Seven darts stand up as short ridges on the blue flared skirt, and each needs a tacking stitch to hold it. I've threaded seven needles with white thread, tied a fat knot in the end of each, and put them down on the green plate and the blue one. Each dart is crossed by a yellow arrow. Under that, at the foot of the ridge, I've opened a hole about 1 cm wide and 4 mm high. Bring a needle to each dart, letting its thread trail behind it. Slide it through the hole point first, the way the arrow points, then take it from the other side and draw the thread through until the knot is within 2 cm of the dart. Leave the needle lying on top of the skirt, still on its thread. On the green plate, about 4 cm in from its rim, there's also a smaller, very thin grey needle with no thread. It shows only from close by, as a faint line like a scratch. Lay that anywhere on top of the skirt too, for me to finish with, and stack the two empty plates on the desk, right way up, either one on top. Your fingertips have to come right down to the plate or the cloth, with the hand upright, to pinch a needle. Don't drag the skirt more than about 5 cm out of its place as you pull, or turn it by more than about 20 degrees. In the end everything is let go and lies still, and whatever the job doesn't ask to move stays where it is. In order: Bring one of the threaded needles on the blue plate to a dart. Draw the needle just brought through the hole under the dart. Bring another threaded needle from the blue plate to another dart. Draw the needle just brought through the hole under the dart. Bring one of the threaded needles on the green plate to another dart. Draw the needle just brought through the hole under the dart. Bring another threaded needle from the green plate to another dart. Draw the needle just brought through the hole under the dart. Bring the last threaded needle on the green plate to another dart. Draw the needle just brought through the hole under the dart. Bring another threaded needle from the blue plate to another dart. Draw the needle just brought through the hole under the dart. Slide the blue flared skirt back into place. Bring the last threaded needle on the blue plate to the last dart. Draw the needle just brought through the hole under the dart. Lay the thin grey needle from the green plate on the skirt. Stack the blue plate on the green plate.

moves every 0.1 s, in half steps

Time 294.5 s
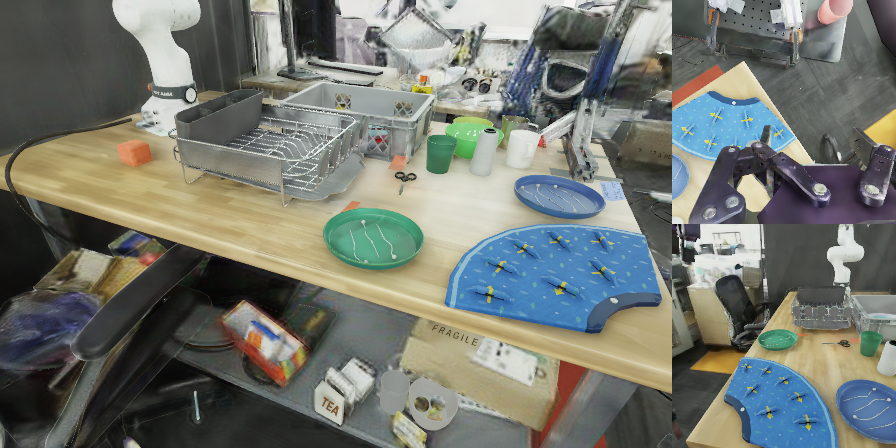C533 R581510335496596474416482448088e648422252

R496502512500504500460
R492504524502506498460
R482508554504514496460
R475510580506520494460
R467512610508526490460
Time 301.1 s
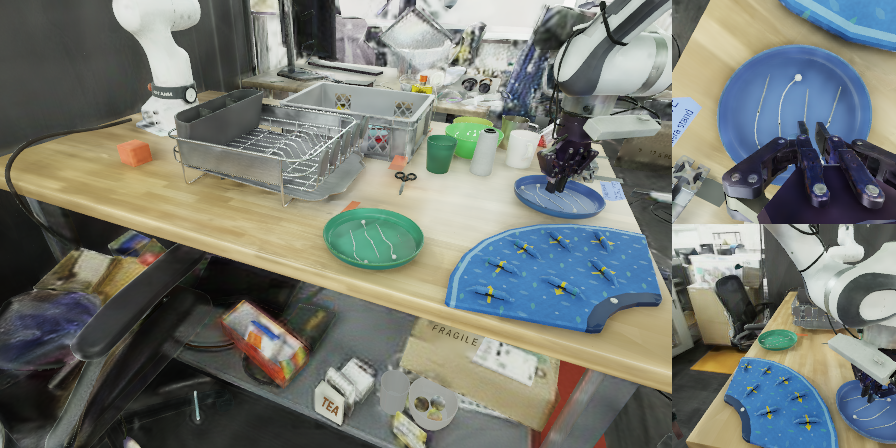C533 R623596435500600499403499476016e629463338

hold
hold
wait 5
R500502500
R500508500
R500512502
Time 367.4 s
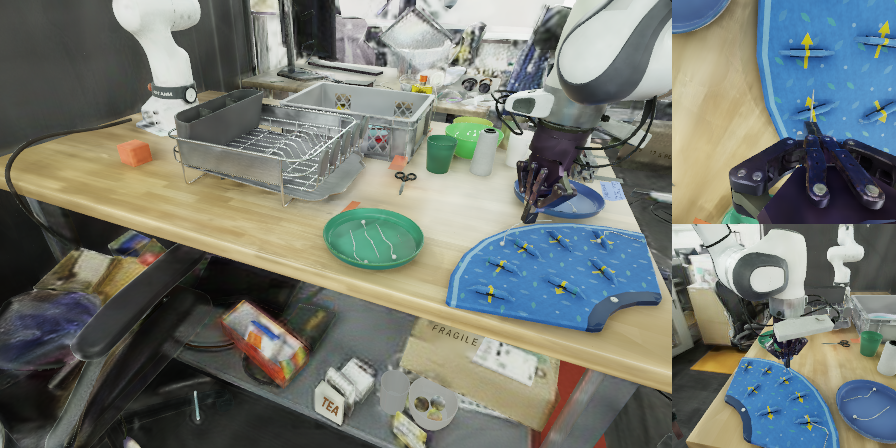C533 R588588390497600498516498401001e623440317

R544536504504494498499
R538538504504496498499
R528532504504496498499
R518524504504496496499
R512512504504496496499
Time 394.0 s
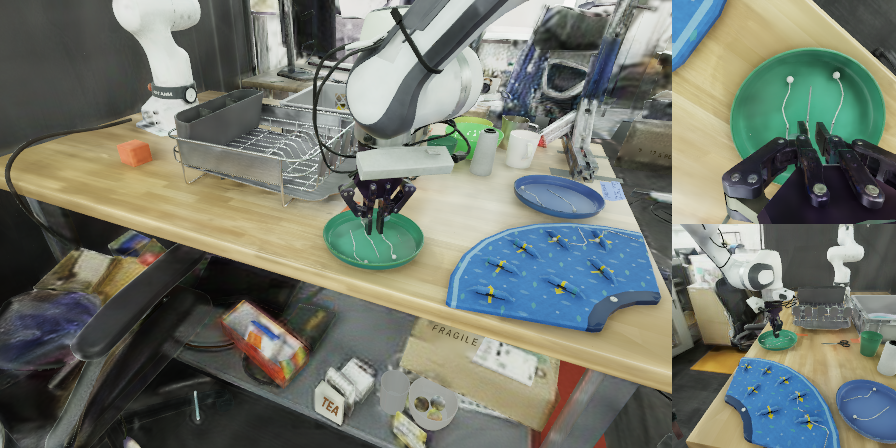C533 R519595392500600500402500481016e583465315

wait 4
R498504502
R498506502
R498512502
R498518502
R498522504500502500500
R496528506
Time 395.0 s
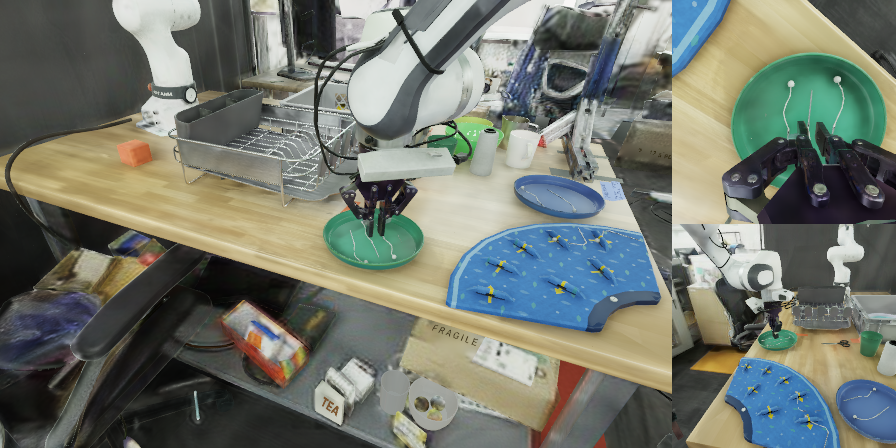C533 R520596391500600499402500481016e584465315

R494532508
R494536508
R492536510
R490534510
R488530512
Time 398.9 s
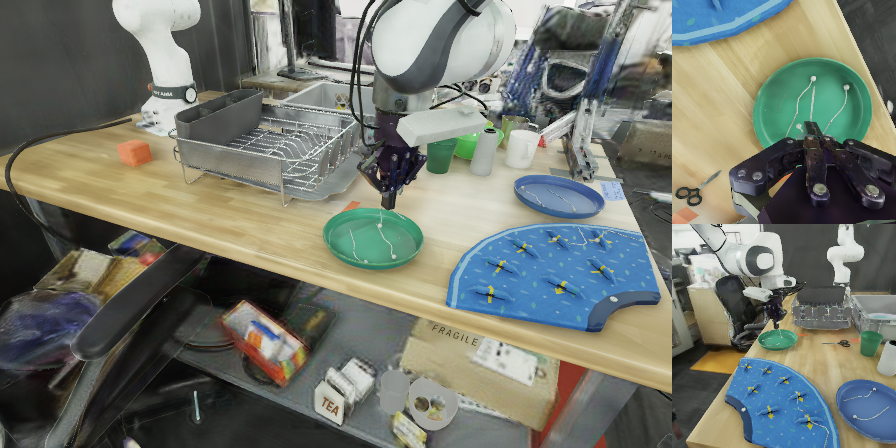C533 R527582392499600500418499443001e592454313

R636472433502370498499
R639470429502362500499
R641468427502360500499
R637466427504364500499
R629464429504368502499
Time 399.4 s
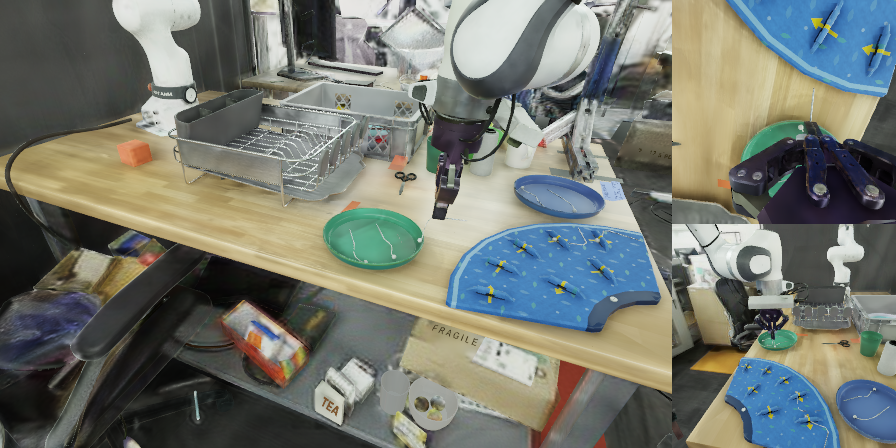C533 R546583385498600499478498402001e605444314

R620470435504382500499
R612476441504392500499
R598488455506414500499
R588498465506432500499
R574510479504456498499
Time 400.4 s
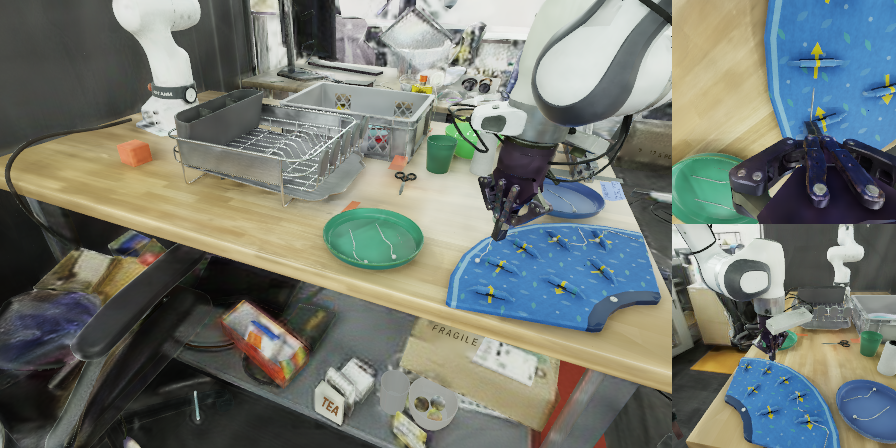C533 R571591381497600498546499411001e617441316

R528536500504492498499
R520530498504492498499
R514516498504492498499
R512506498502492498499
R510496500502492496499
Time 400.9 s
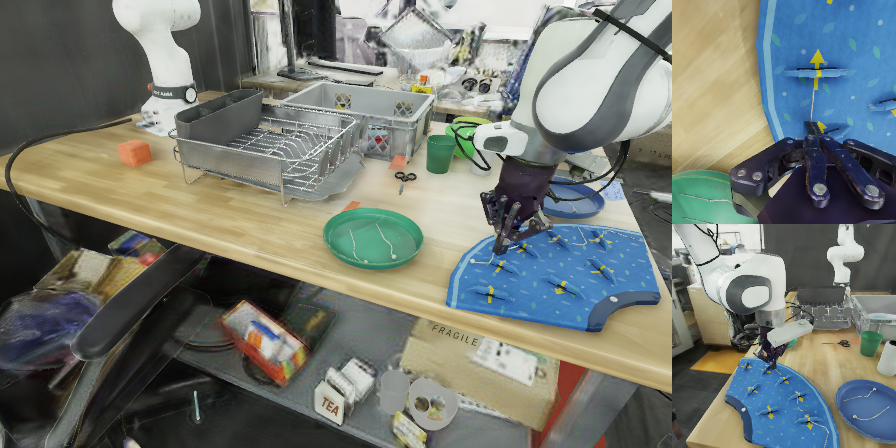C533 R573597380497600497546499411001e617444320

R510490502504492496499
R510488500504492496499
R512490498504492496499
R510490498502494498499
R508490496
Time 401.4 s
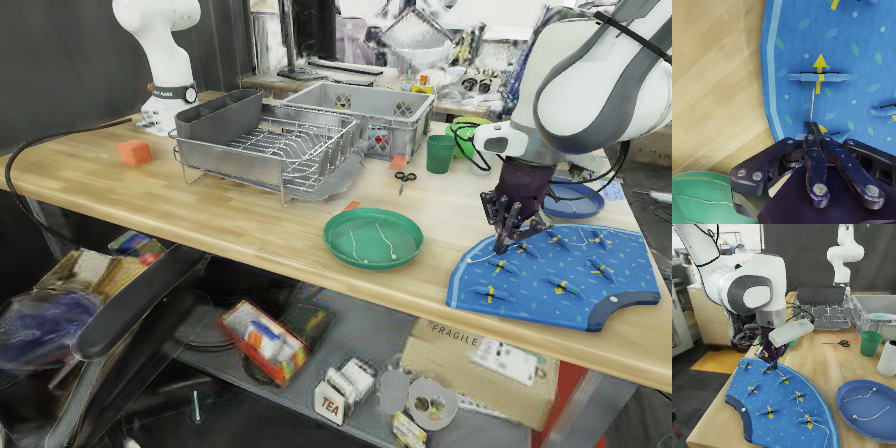C533 R574597381498600498548500412001e617444320

R504490494
R504490494
R504490492
R504492492
R504496494
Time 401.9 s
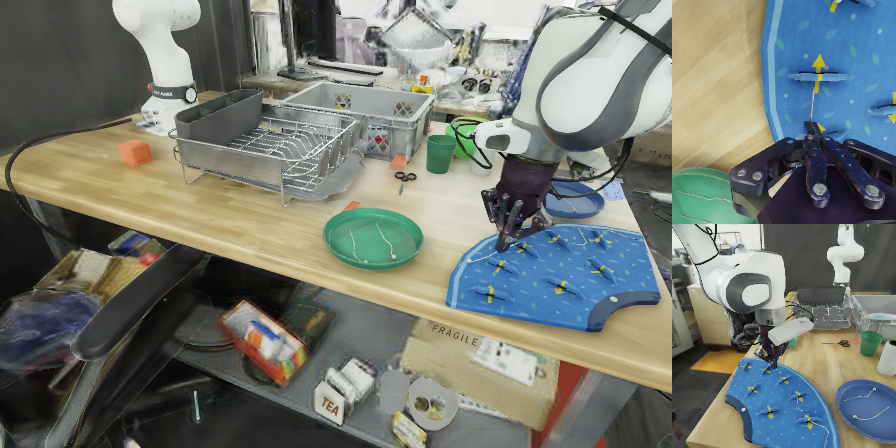C533 R574596381498600499549500413001e617443319

R504498496
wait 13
R498504502
R498504500
R498508500
R498510498
R498514496500498500499
R498518496
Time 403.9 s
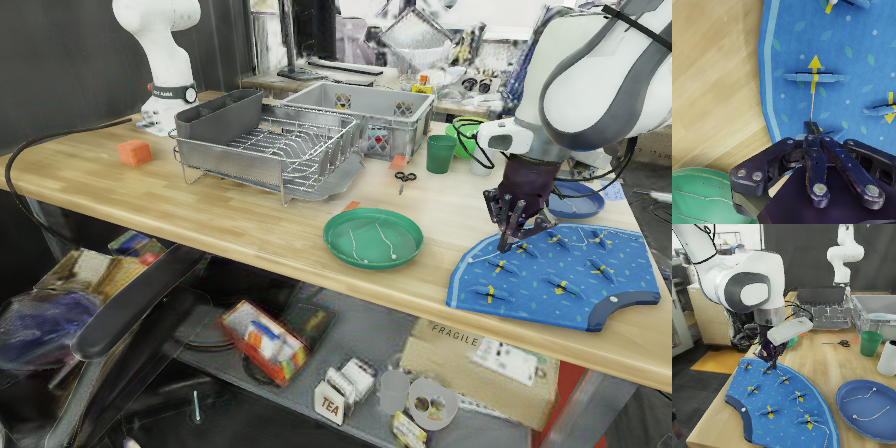C533 R575596380498600499549500413001e617443319

R498520494
R496522496
R496520496
R496520498
R496518498
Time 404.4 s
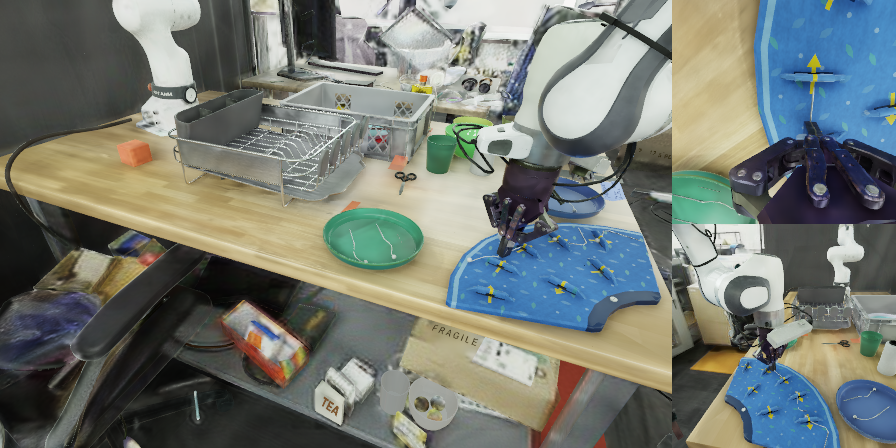C533 R575598379498600498549499413001e617444319

R496516500
R496514500
R496512500
R496510500
R496510502
R498510500
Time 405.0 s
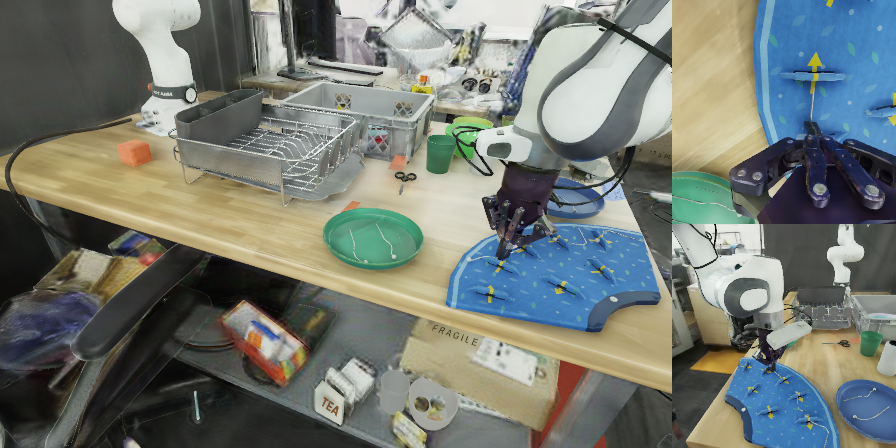C533 R575599379498600498549500413001e616444320

R500508502
R500504502
hold
hold
hold
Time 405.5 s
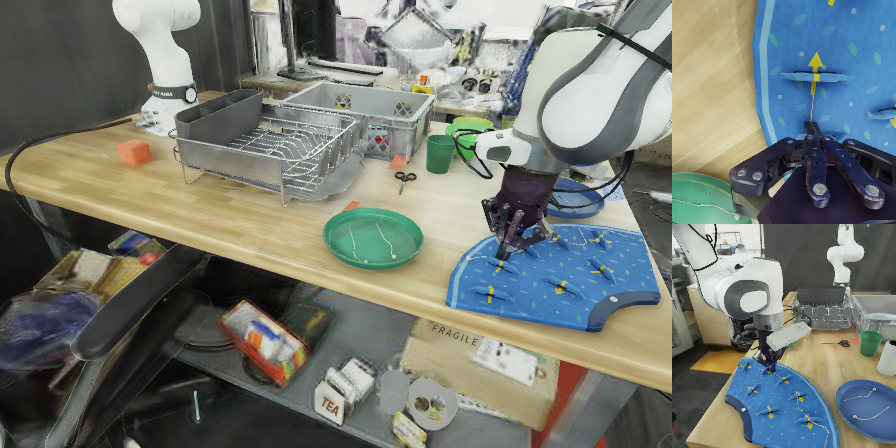C533 R575600379498600499550500413001e616445320

hold
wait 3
R502500500
R504500502
R508500504
R514500508
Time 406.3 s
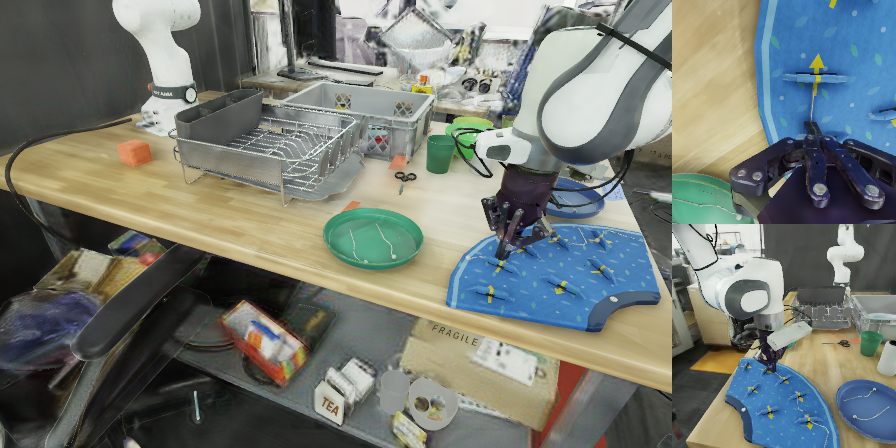C533 R575599380498600499549500413001e616445320

R518500510
R522500512
R526500514
R528500514
R522500510
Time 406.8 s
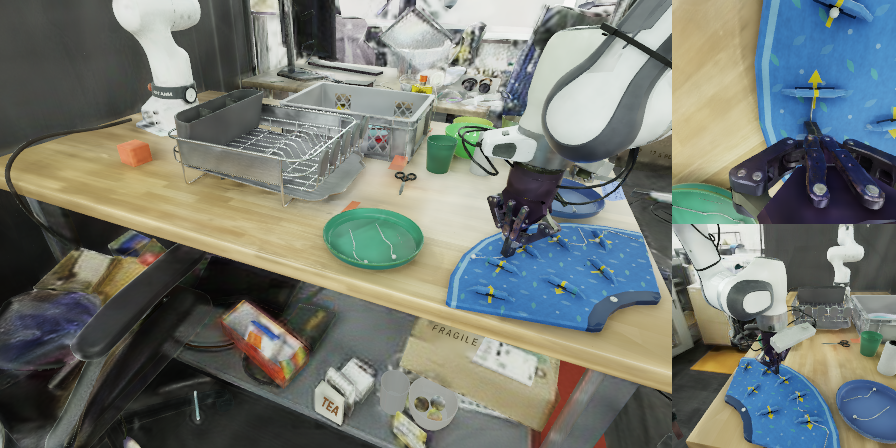C533 R578599382498600500548500412001e617445321

R522500510
R522498510
R522498510
R522498512
R520500510
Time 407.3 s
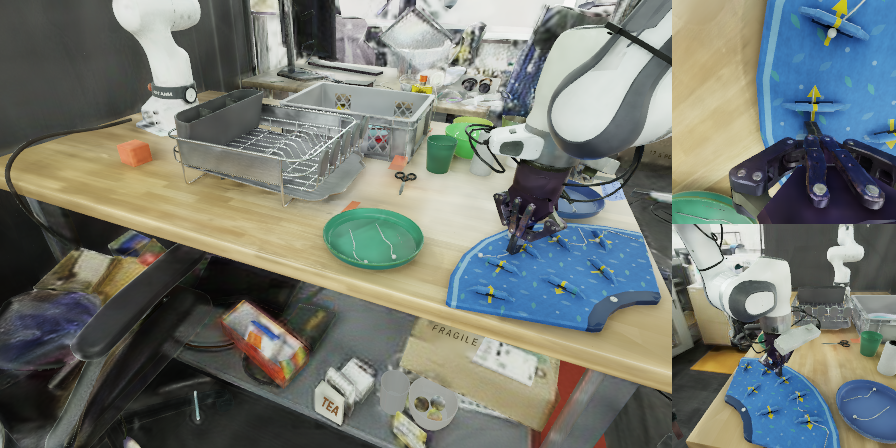C533 R581599384498600500548501412001e619445321

R518500508
R514500504
R512500502
R508500500
R506500500
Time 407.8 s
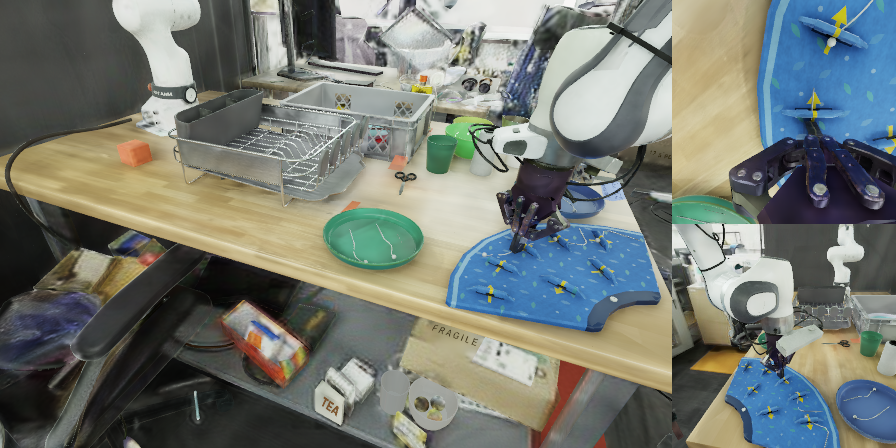C533 R583599385498600500548501412001e620445322

R506500500
R506498500
R506498498
hold
hold
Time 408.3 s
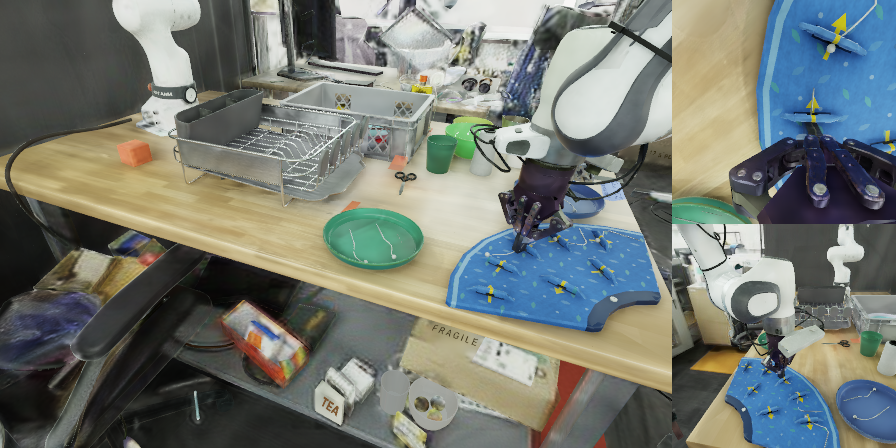C533 R584599385498600499549500413001e620445322

R496498496
R496498498
hold
hold
hold
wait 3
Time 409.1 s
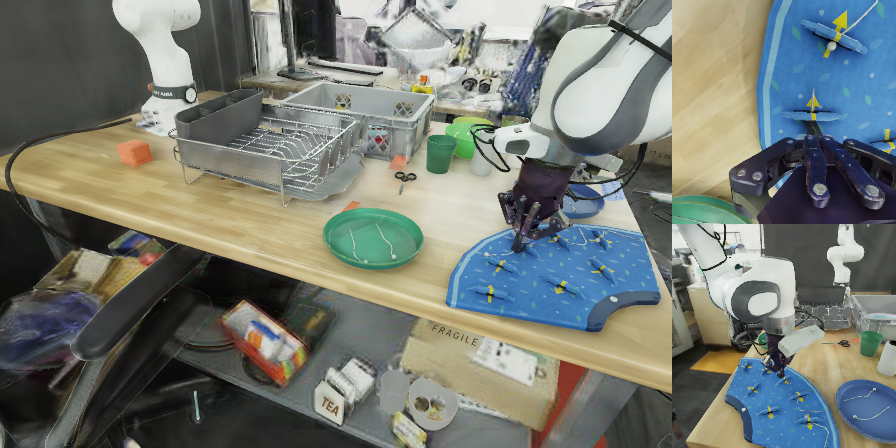C533 R584599385498600499550500413001e621445322

R500500498500500500515
R500498498500500500515
R500494498500500500513
R500490498
R500480500
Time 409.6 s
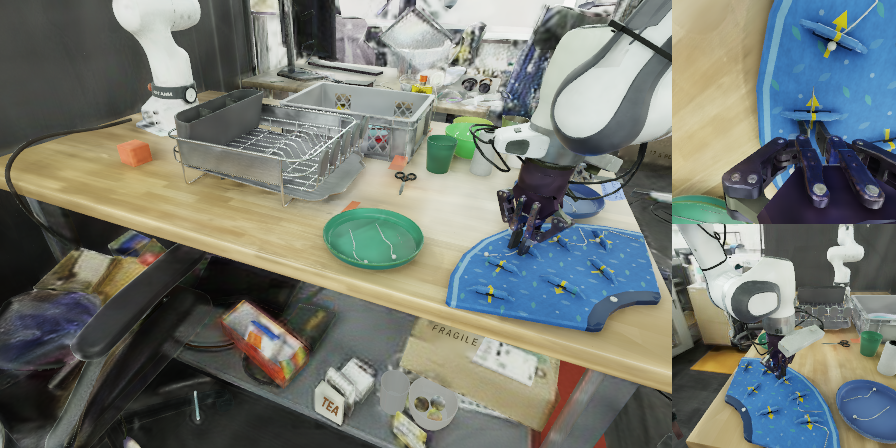C533 R584599385498600499550500413016e621445322

R502472500
R510468504
R518468508
R528474512502500498500
R536482514
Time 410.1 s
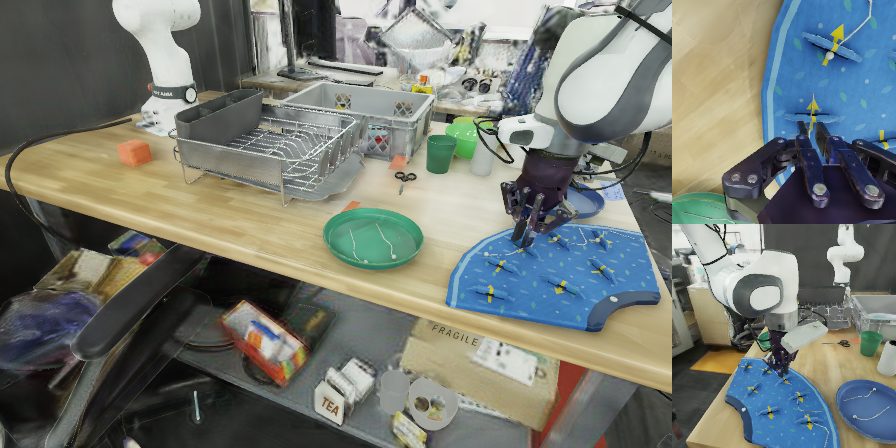C533 R586596387498600499550500413016e622443321

R538490516
R540496516502500496500
R534500514
R526504512
R516508508
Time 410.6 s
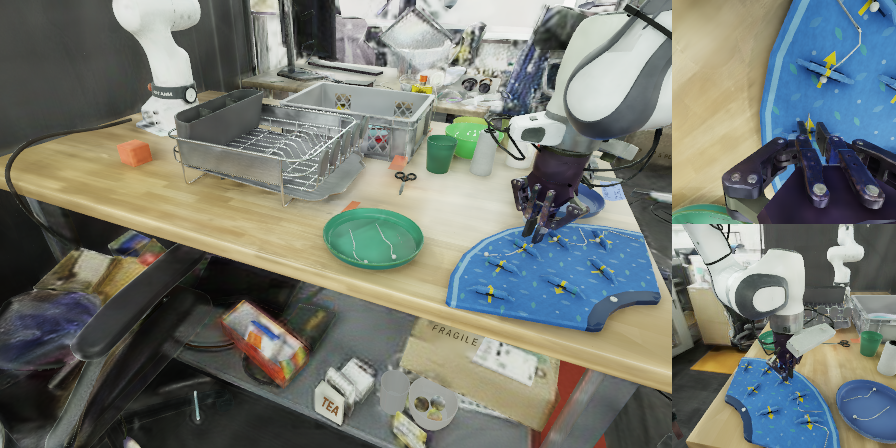C533 R591596389499600499549500413016e624443321

R510514506
R506518504
R506522504
R504522506
R504522508
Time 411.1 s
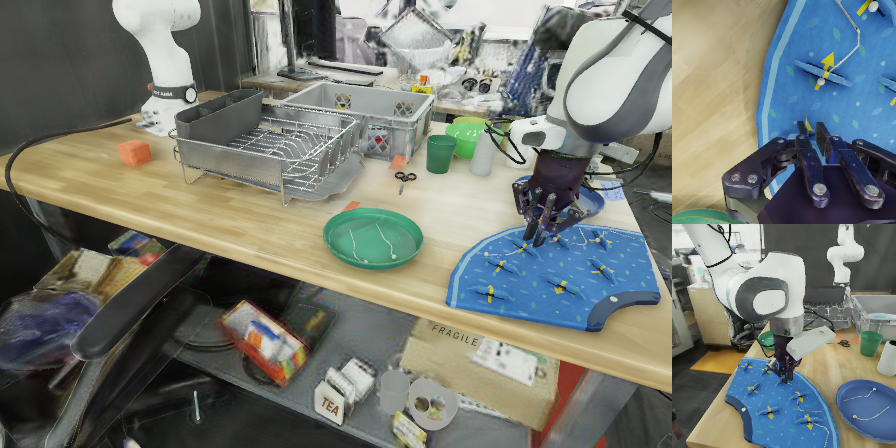C533 R592597389499600498549499413016e624444322

R504520510
R504518510
R502516512504496498500
R502512512506496498500
R502510512506496498500
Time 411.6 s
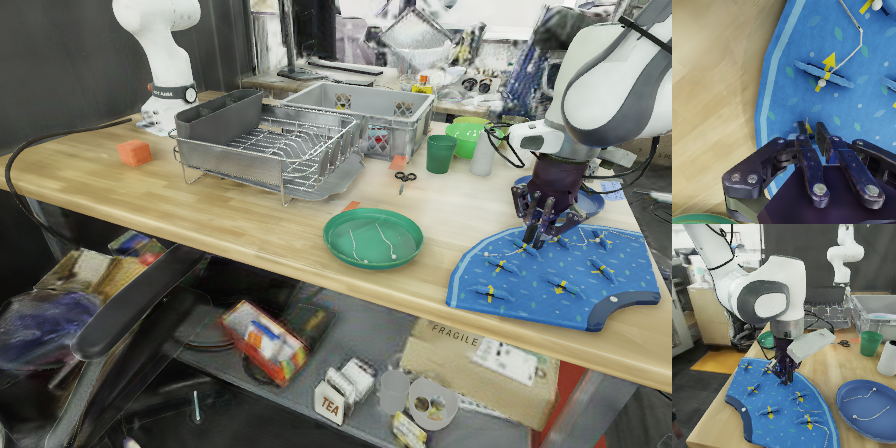C533 R592599389500600498549498413016e623445323

R502510510506498498500
R502510510506498498500
R502508508
R500506504
hold
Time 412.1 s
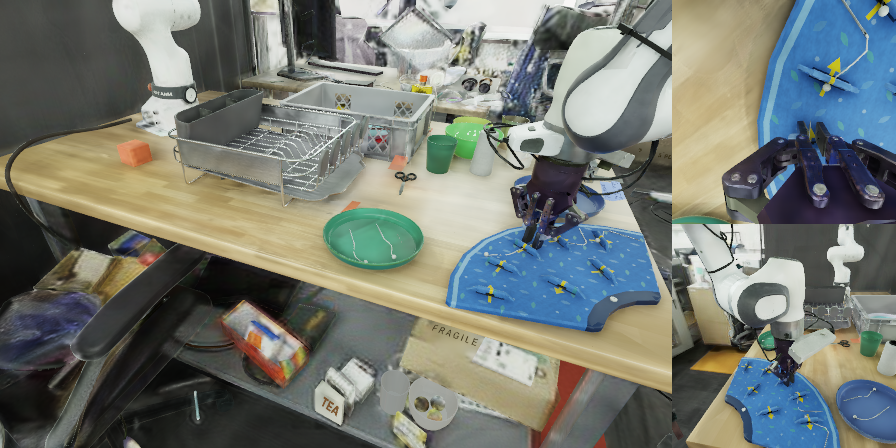C533 R592600390500600500550500414016e623446323

hold
hold
hold
hold
hold
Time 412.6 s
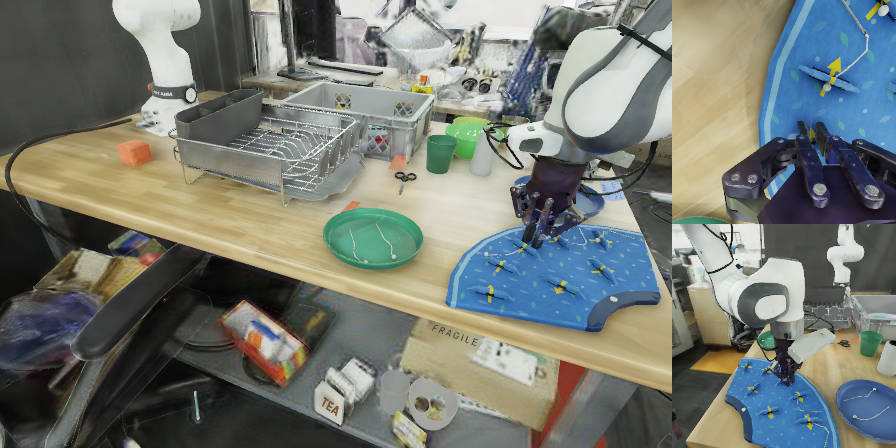C533 R592600390500600500550500413016e622446323

hold
R500502500498500500484
R500502500498500500484
R502502498498500500487
R502502496
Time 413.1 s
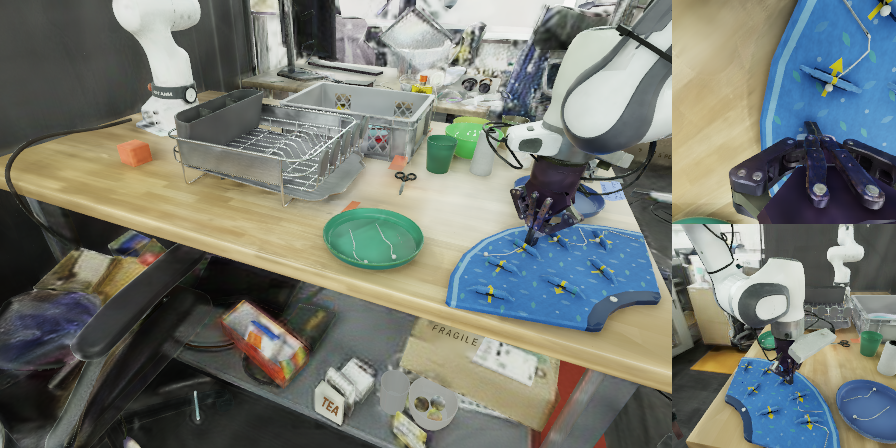C533 R592600390500600501549500413001e622446324

R502502496
R502502496
R504500498
R506500500
R514500506498496500499
R520498510498492500499
R528498516498486500499
R534498522498484500499
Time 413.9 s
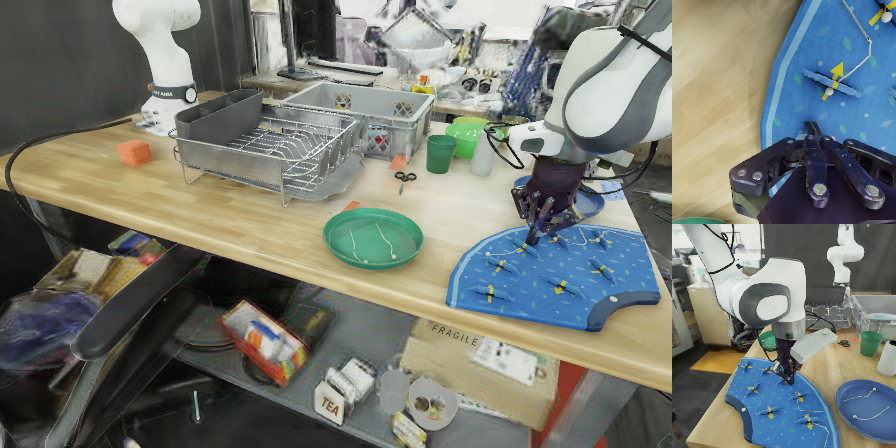C533 R593600391500600501552501414001e623446324

R530492518498486500499
R524496516498486500499
R518500512496486500499
R514498512496486500499
R516502512496488502499
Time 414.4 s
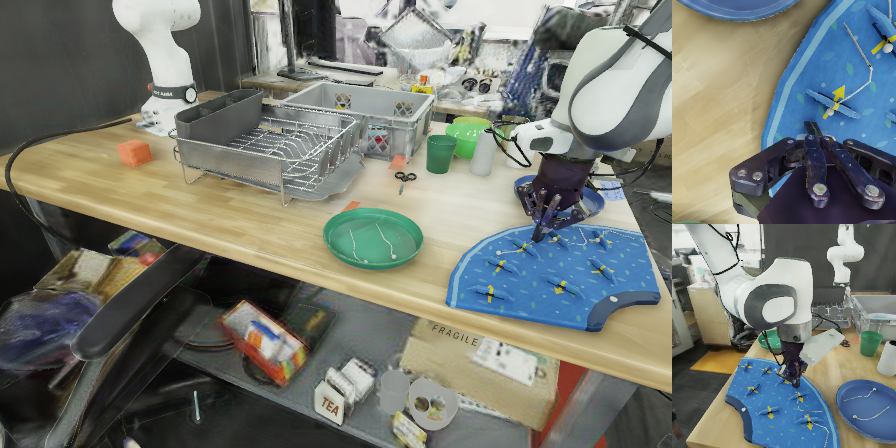C533 R597600394501600502557501418001e625446325

R518506512496488502499
R516504510496492502500
R514502506496494500499
R510502504496494500500
R508502500496494500500
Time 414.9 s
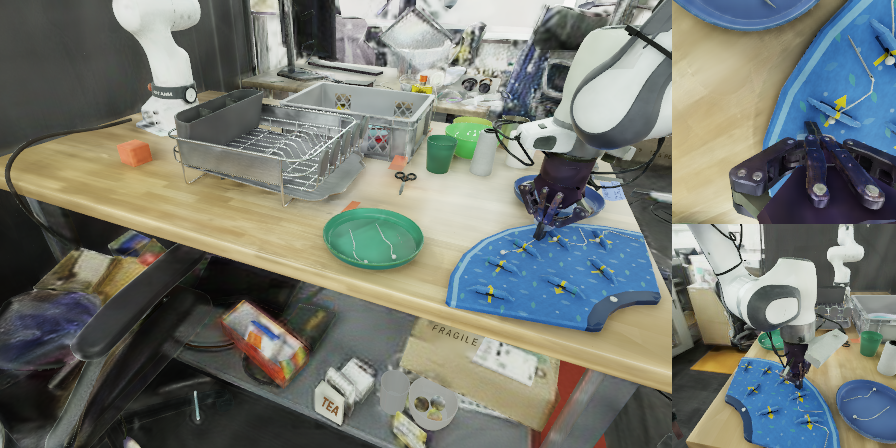C533 R598600396500600502559502419001e626447325

R508502500496494500500
R508502500496496500500
R500500500500500500500
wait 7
R500498500
R500494502500504500499
R502492506498516500499
R502492510498528500499
R504492516496542502499
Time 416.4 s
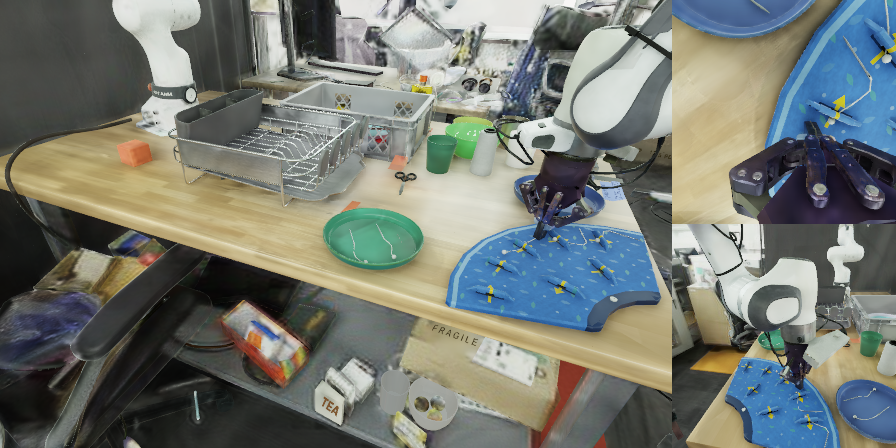C533 R599600397501600502552502415001e626447326

R504492518494554502499
R502492520494558502499
R502492520494558502499
R498492516496548500499
R498492512496540500499
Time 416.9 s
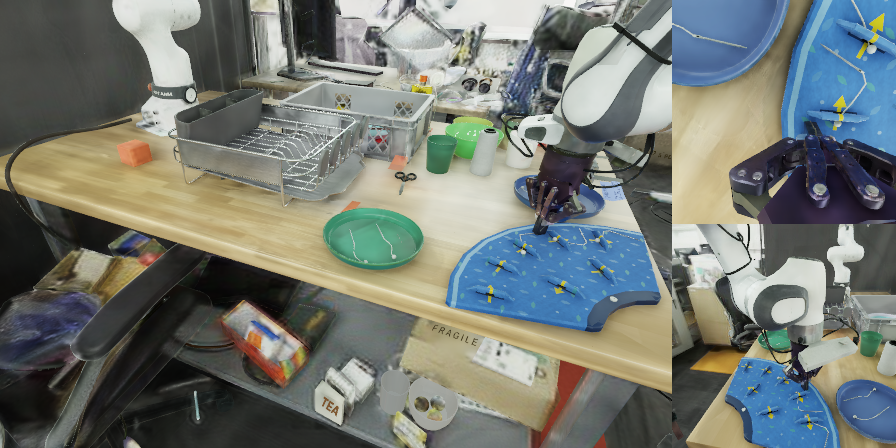C533 R600600400500600501524501403001e625448326

R496492506496526502499
R494492502496514502499
R496492500496508502499
R496492500496504502499
R496492498
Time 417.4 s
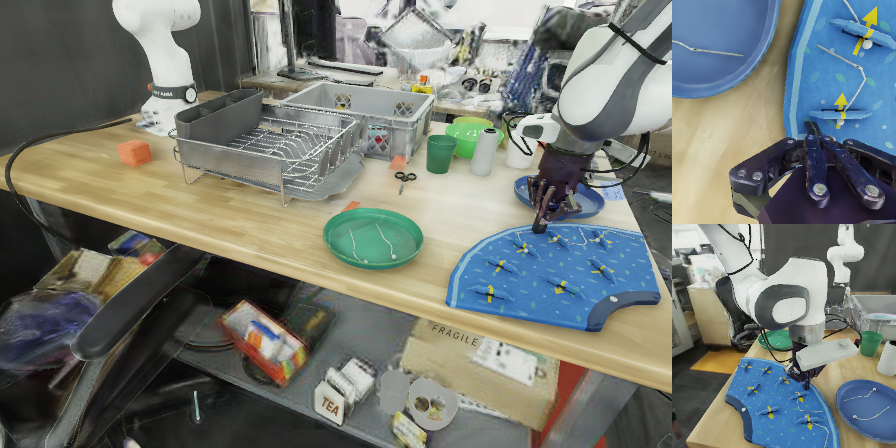C533 R600600401501600501514501401001e624449326

R496492498
R496492498
R496492500
R498494500
R500494500
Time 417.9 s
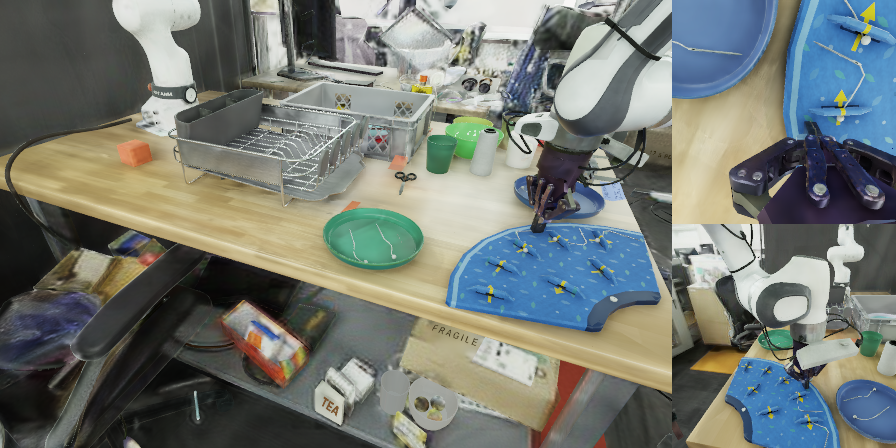C533 R600599401500600500512500401001e624449326

R502496498
R502496498
R502496498
R502496498
R502496498
R502496498
R502496498
R502496498
R502496498
R500496498
R500498498
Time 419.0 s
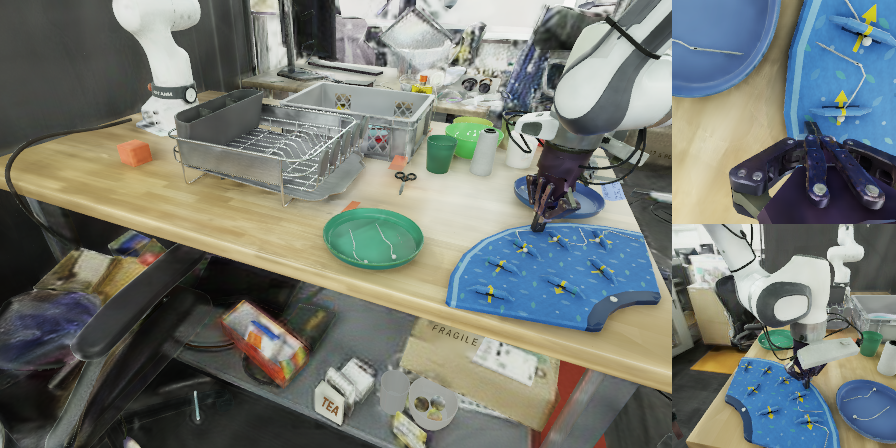C533 R600599401500600500513500401001e624449326

R500498496
hold
hold
hold
hold
hold
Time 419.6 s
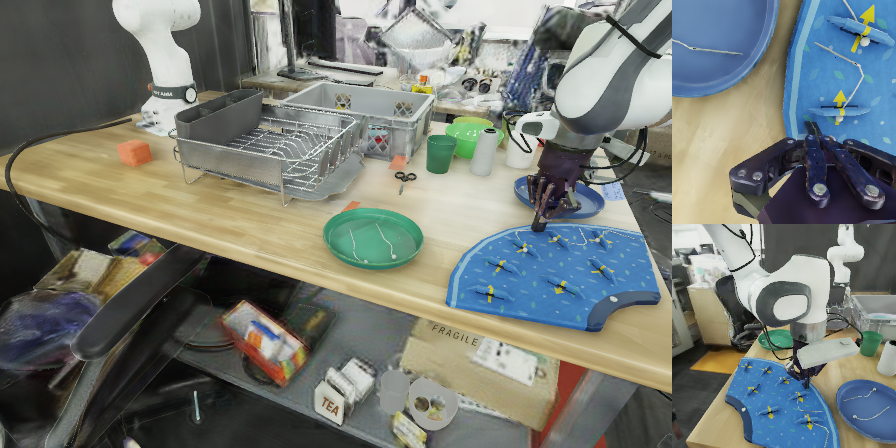C533 R600599401500600500513500401001e624448326

hold
hold
R500500502500500500515
R500500502500500500515
R496494502500500500513
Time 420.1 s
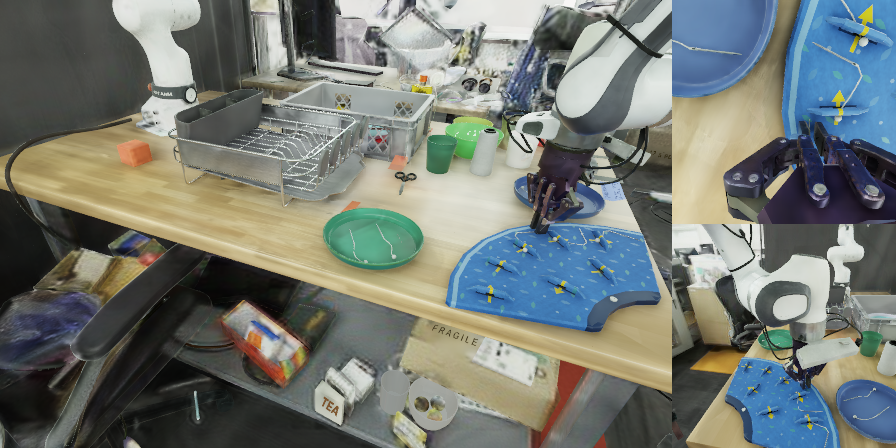C533 R600599401500600500513500401014e624448326

R494486502500498500500
R472472500500484500500
R452460496500472500500
R420456495500452498500
R398456495500436498500
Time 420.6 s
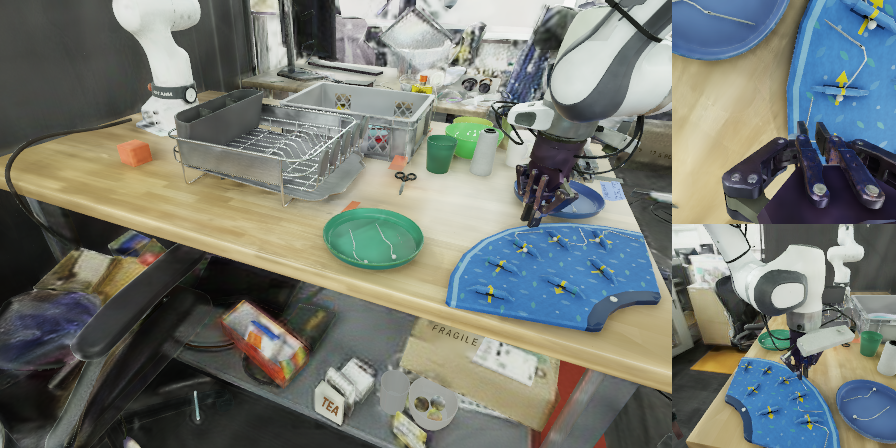C533 R592593400499600500528500404016e623446324

R372472495500420498500
R354486499500408498500
R340500503502398498500
R330510507502392498500
R326520511502390498500
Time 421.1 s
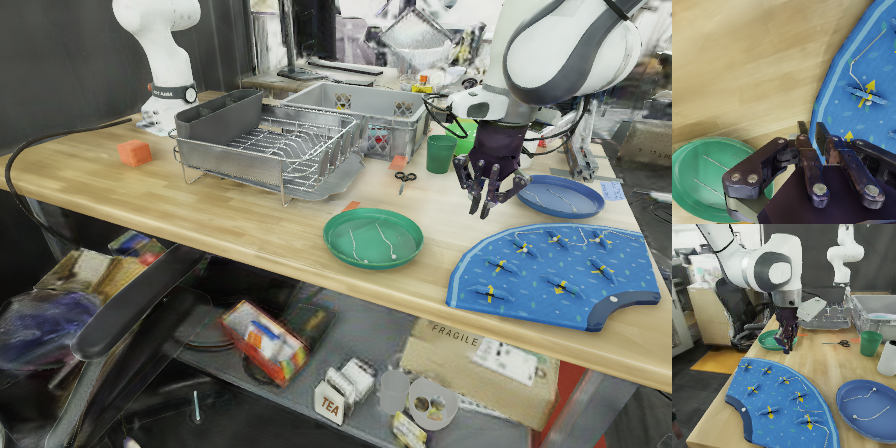C533 R564587395499600500578500438016e617447322

R326526515500390498500
R334530519500398498500
R342532523500404498500
R364536525500418500500
R382538527500430500500
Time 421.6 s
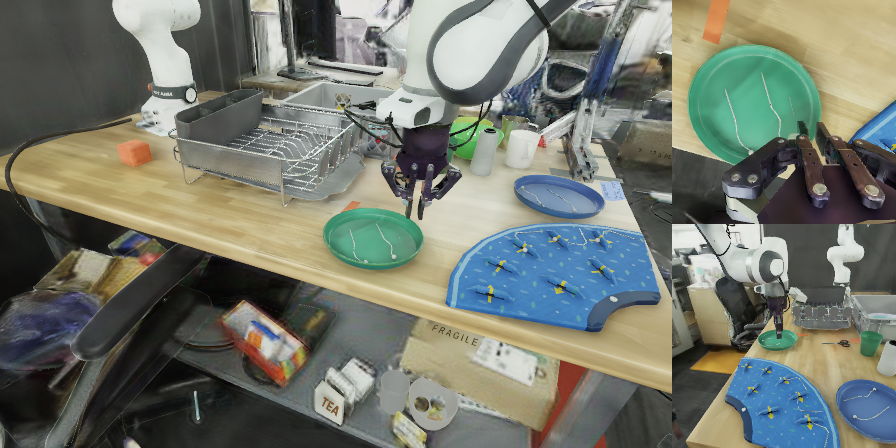C533 R535587393500600500600500496016e608456326

R414544529500448500500
R438546528500464500500
R464548528500480500500
R480546526500490498500
R488542522
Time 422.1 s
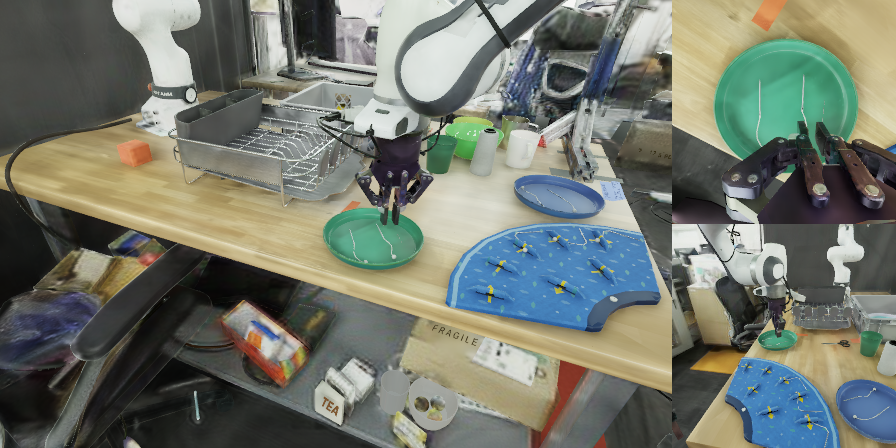C533 R526591394500600499599501515016e604463329

R490536520
R490528518
R492524516
R492522516
R494522516
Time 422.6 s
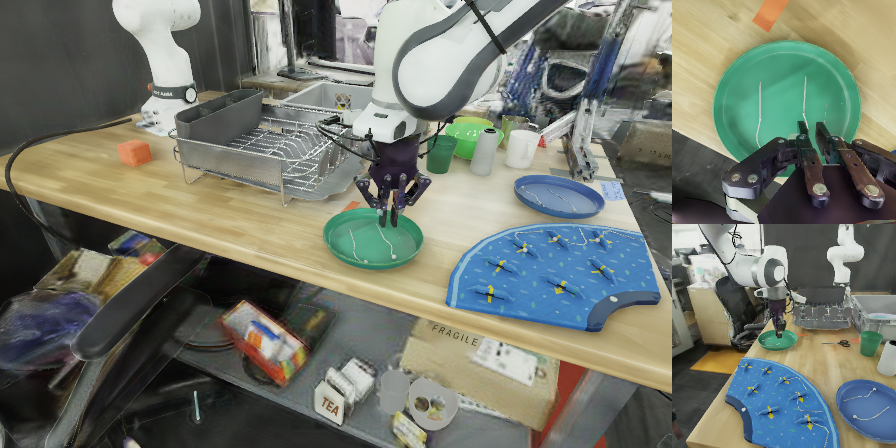C533 R526593395500600499599500516016e603465330

R494522516
R494522514
R494516510
R496510506
R498502504
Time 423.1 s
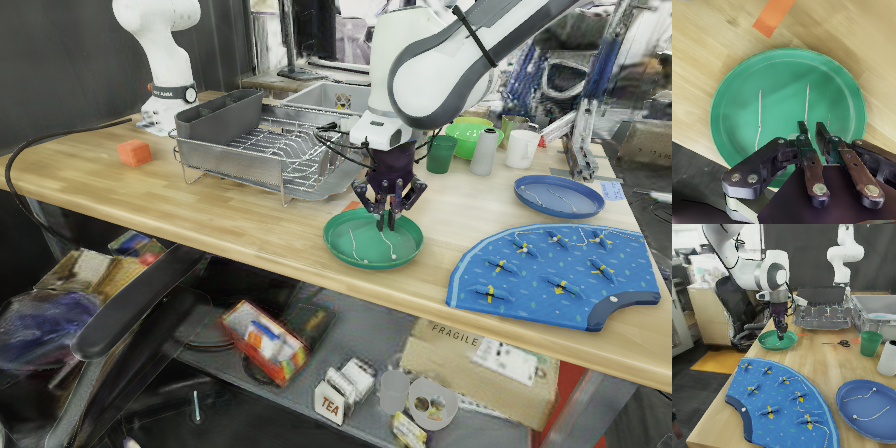C533 R525596396500600499599500517016e602468332

R500496500
R500494498
R502494498
R504496496
R504496496
R504496496
R504496498
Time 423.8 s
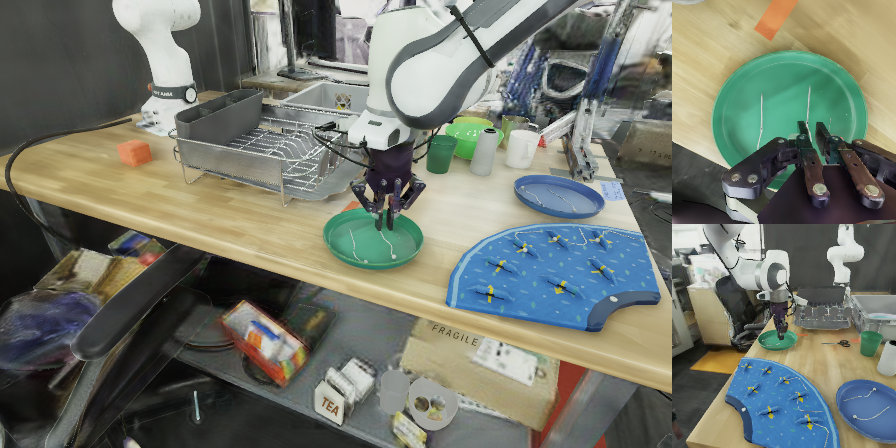C533 R524596397500600499599500517016e602469332

R504496498
R504496498
R504496498
R504496498
R504496496
R504498496
R504498496
R504500496
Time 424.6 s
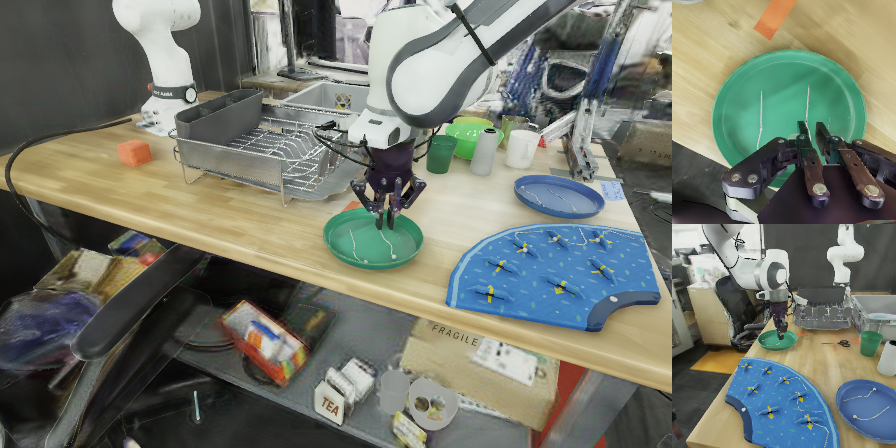C533 R525595396501600499599500516016e602468331

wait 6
R498502502
R498504502
R496510502
R496514504502498502500
R494520504
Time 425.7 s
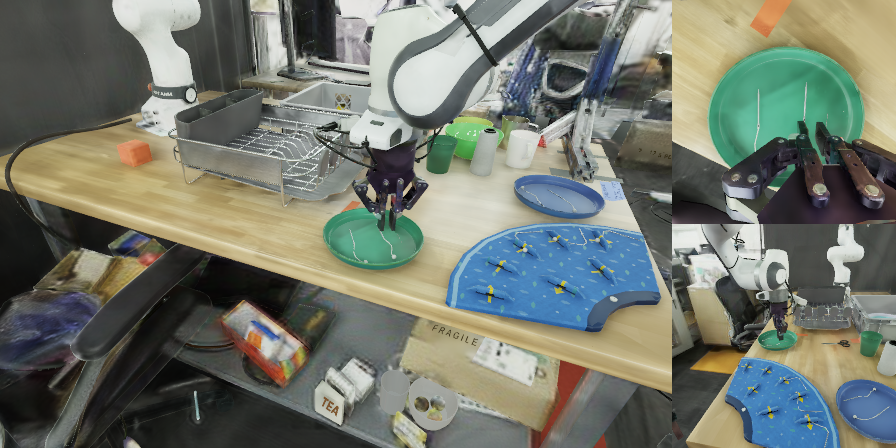C533 R526596396501600499599499517016e602468331

R492526504
R492528504500496502500
R490532504
R488532506
R486532506
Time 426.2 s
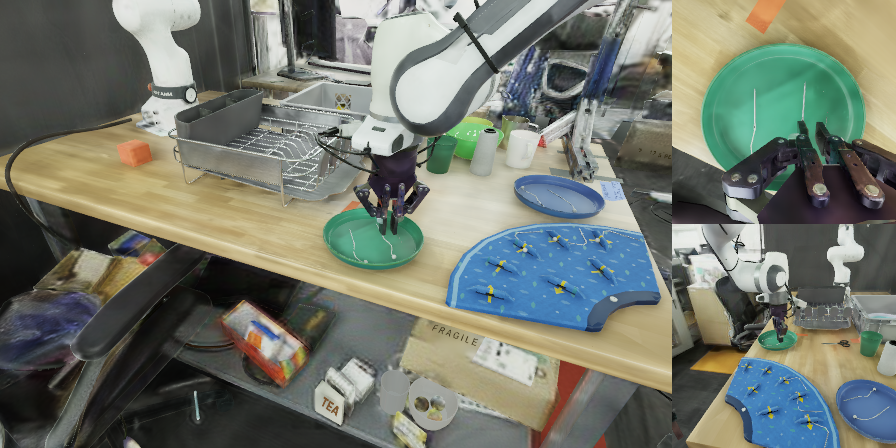C533 R526598396502600499599499517016e602468332

R484530508
R484526510
R484524510
R484520510
R484520512
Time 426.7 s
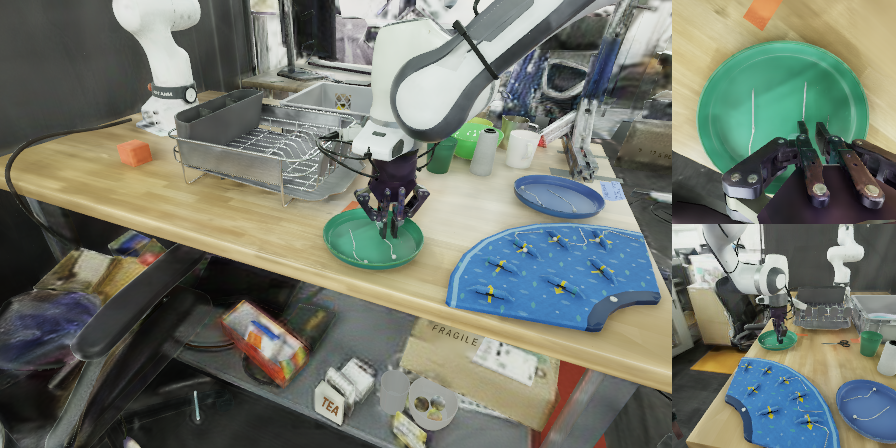C533 R527599395502600499598499517016e602469332

R484518512
R484518512
R484516510
R486512508
R492508506
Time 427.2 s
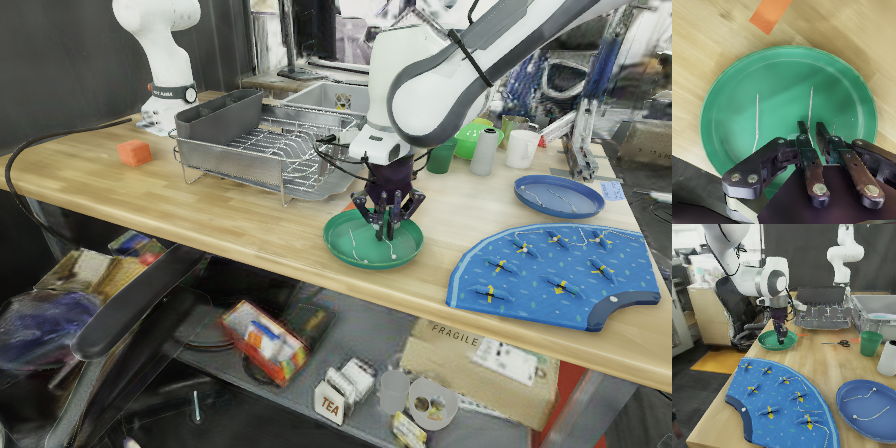C533 R525601396500600500598500518016e601471333

R496504504
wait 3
R502502498
R502502498
R502502498
R502502498
R502502498
R502502498
R502502498
R502502498
hold
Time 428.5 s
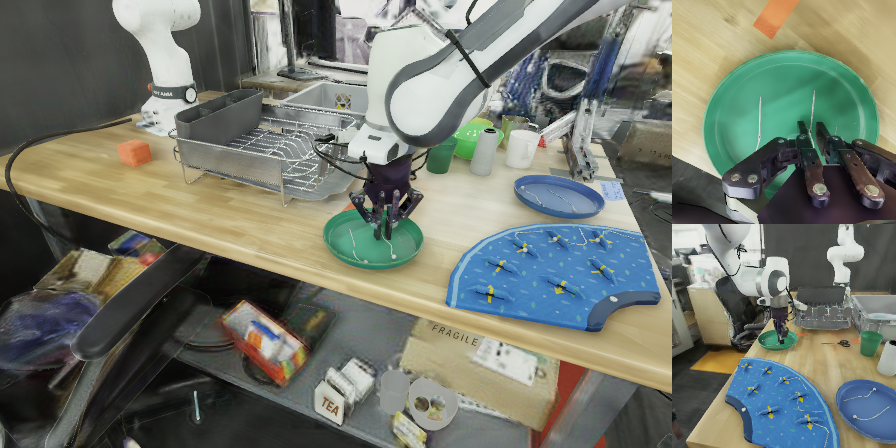C533 R524601397500600500598500518016e601472333

R502502498500500500484
R502502498500500500484
R502504498500500500487
R504504498
R504504498
